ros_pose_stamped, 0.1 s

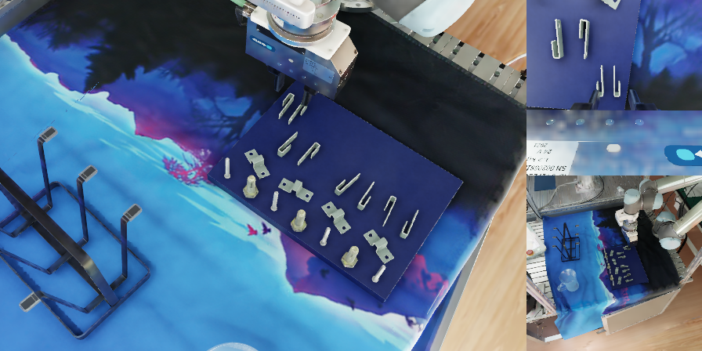R 259 91 48, 0 -1 -100, 18 -98 1, 41. Camera 704 390 725, -39 -30 -87, -68 73 5
pose: {position: {x: 0.2586, y: 0.0908, z: 0.0484}, orientation: {x: 0.996, y: 0.091, z: -0.002, w: 0.003}}
gripper: {position: 0.0406}

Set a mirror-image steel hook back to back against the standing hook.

pose: {position: {x: 0.2588, y: 0.0988, z: 0.0493}, orientation: {x: 0.996, y: 0.092, z: -0.001, w: 0.003}}
gripper: {position: 0.0430}
